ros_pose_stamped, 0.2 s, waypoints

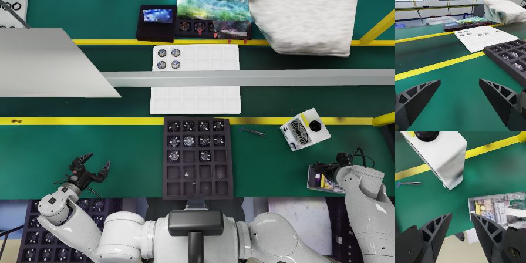R 208 -519 196, 25 -8 -96, -30 -95 0, 40. L 255 424 145, 75 -28 -59, -36 -93 -2, 90. Camera 154 -1 1113, 23 0 -97, 0 -100 0
right_pose: {position: {x: 0.2077, y: -0.5192, z: 0.1955}, orientation: {x: 0.980, y: -0.150, z: 0.131, w: 0.021}}
right_gripper: {position: 0.0397}
left_pose: {position: {x: 0.2549, y: 0.4237, z: 0.1452}, orientation: {x: 0.876, y: -0.169, z: 0.445, w: 0.076}}
left_gripper: {position: 0.0898}

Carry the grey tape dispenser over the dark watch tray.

right_pose: {position: {x: 0.2024, y: -0.5338, z: 0.1997}, orientation: {x: 0.982, y: -0.154, z: 0.109, w: 0.020}}
right_gripper: {position: 0.0396}
